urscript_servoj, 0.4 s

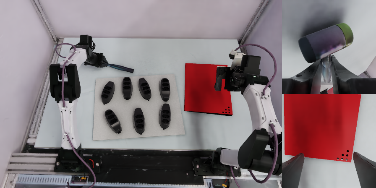R joints -10 76 63 -39 -7 -8, 329 -352 169, 62 1 -78, 0 -100 -1, 87. L joints 0 138 110 -36 11 -75, 554 246 22, 43 -20 -88, 85 -25 46, 15. Camera -160 21 945, 49 1 -87, 2 -100 0
servoj([-0.1783, 1.3331, 1.1031, -0.6779, -0.1258, -0.1430]) # right
rq_move(4) # right
servoj([0.0078, 2.4141, 1.9158, -0.6311, 0.1944, -1.3006]) # left
rq_move(211) # left

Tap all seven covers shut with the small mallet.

rq_move(6) # right
servoj([0.0079, 2.4141, 1.9119, -0.6250, 0.1949, -1.3012]) # left
rq_move(163) # left
